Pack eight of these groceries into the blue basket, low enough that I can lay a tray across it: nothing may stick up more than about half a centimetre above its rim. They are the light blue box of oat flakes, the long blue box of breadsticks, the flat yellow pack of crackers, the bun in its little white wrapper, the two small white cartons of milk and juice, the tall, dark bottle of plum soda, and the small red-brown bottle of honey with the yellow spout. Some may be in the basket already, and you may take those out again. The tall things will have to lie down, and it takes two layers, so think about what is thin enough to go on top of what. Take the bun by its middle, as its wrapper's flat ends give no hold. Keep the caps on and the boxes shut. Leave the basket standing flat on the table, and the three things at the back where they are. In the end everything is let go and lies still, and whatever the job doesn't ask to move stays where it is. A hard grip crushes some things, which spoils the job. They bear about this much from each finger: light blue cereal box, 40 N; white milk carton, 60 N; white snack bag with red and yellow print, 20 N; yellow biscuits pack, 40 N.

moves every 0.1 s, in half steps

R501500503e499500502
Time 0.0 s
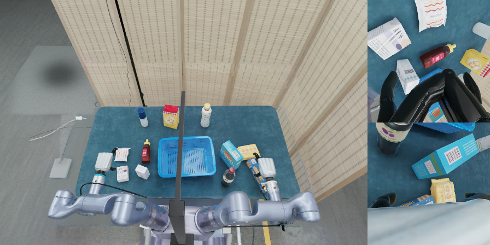C555 R595782369459580544500452588103e610710294 L394786382545579541508450586102e376714306

R504498508502502501500e501500504
R509494518502504501500e501500511
R513492527501508503500e499500516
R514490536503510503500e499500523
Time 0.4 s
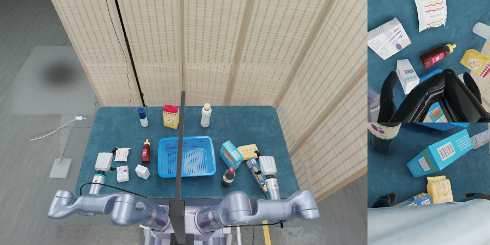C555 R597781372459579546503451587103e610710296 L394786382545579541508450586102e376714306

R518486543506510502500e497502529
R520484550505512504500e498502533
R521484553505514504500e497500537
R522484557505516506500e494500540
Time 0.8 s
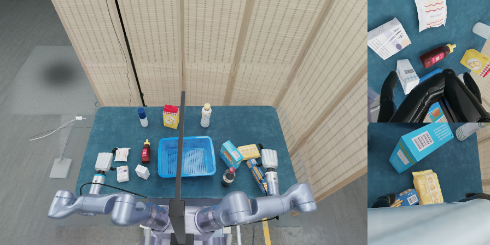C555 R602778383462576553513448585103e609710303 L394786382545579541508450586102e376714306

R520482558504518508500e493498544
R519482560504518508500e490498547
R517484562504518508500e487498550
R515484561503520509500e483496554
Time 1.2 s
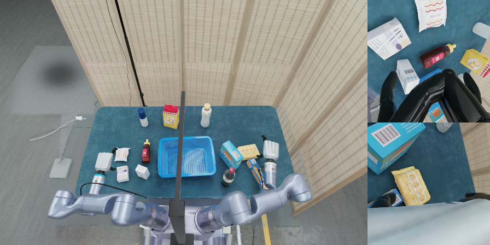C555 R606775395466573559527447580103e607709313 L394786382545579541508450586102e376714306

R509486559503520511500e481494555
R506488554501522511500e479492554
R501492551498522512500e475490553
R495494549498520514500e473488554
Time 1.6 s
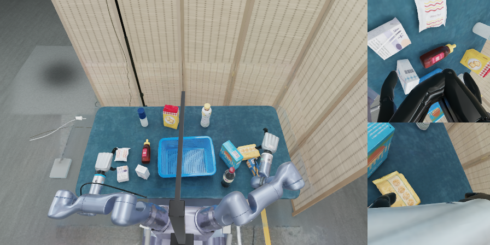C555 R607772406470570565544450575103e602707324 L394786382545579541508450586102e376714306

R491498543496520513500e468486555
R482504536493520515500e464486554
R477506528493520515500e461484551
R472508523491520514500e459484550
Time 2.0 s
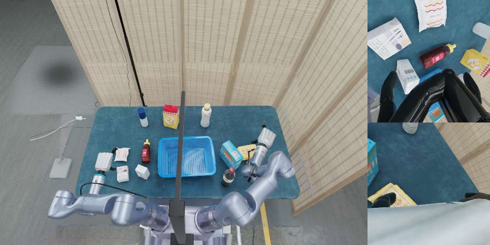C555 R605773413472570566557457570103e596704333 L394786382545579541508450586102e376714306

R468512515490518514500e457480545
R462512509488516513500e455478543
R458514502486516512500e454478540
R455516497486516512500e451478537
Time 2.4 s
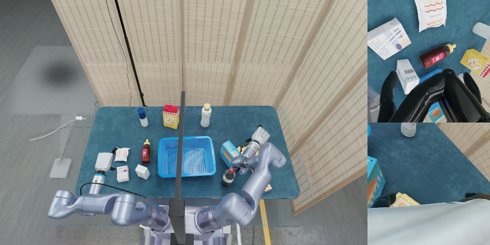C555 R597776415474573563571470564103e586699343 L394786382545579541508450586102e376714306

R451516489484516512500e450478533
R452516481482514509500e451478529
R451514476484512510500e452478525
R452514473485512508500e452478521
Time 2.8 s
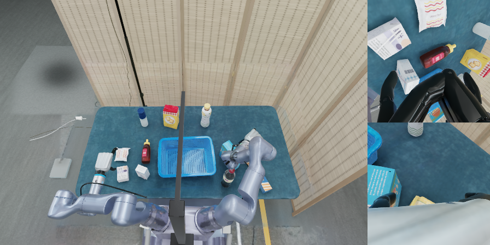C555 R587779411474579556579483559103e576694349 L394786382545579541508450586102e376714306

R453512469484510505500e452480519
R454510465484510505500e455480516
R459508462484510505500e459480512
R461508463484508504500e462482509
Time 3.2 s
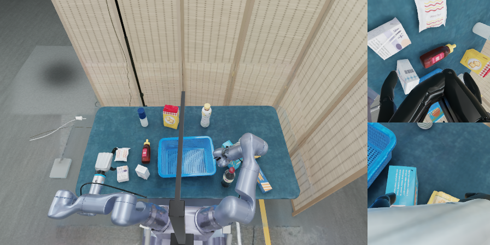C555 R578781403475584549583493555103e567690352 L394786382545579541508450586102e376714306

R465506464487506502500e464484508
R466504467489506503500e467486506
R472504468489506501500e472488504
R477502472491504501500e476490503
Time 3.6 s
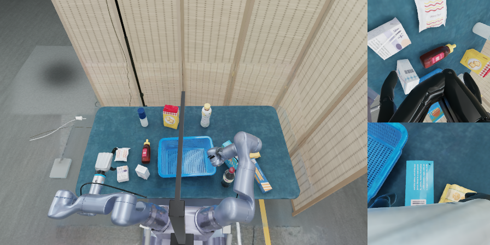C555 R572782397476587543586498552103e561687353 L394786382545579541508450586102e376714306

R482502478493502502500e481490500
R488500486496502501500e487494500
R494500492e491498501
R497500495e496500501
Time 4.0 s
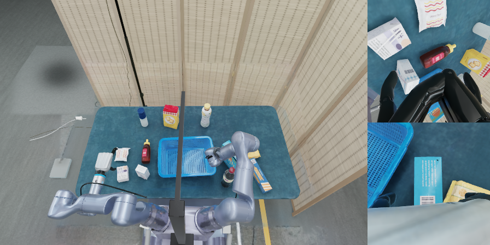C555 R570782394476588541586500551103e559686353 L394786382545579541508450586102e376714306

hold
hold
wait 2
R497516503500500500494
R496534507500500500494
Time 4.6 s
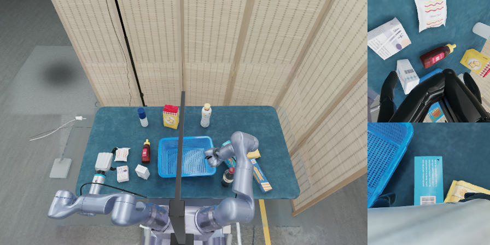C555 R570784394476588541586500551101e558688354 L394786382545579541508450586102e376714306

R496542507498500499493
R496542505
R494540506500500500494
R496542507499500502495
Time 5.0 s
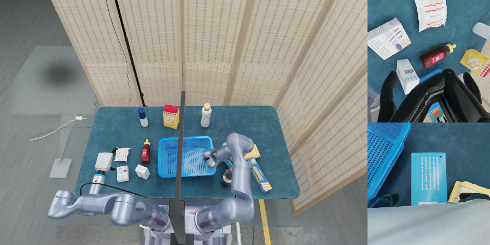C555 R569792396477588541586500550089e556695356 L394786382545579541508450586102e376714306

R497526503499500502460
R500508500500500500460
R502500501500500500460
R501500503500500500460
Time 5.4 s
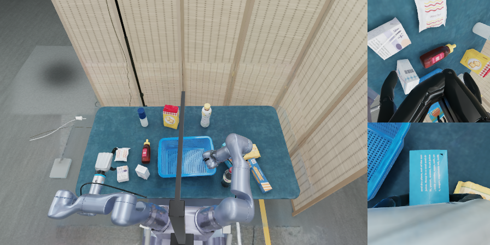C555 R569794396476588540586500550052e555697356 L394786382545579541508450586102e376714306

R501500503500500500460
R502500501500500500460
R502482501
R502464501
